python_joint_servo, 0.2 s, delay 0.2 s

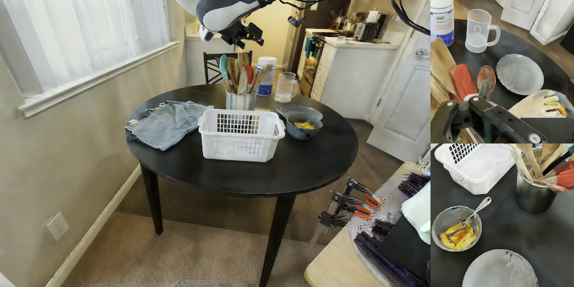R joints 12 37 14 -70 -59 76 -74, 671 15 334, -5 -86 -51, -97 -8 24, 87. Camera 67 640 449, 67 -50 -55, -59 -80 2
arm.servo_j([0.203, 0.652, 0.239, -1.224, -1.034, 1.329, -1.299])
arm.gripper.move(0.087)

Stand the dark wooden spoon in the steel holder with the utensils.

arm.servo_j([0.200, 0.637, 0.239, -1.253, -1.033, 1.335, -1.291])
arm.gripper.move(0.088)
